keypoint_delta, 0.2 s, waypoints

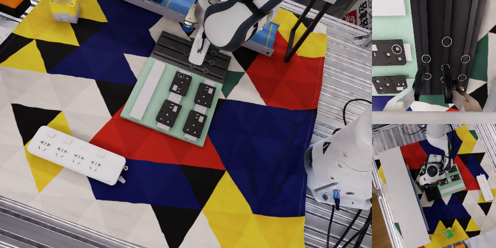R 169 693 593, 2 100 0, 32 -1 95, 26. Camera 743, 16 87 46, 98 -18 0

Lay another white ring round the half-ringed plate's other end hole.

R508501502496500494497501504
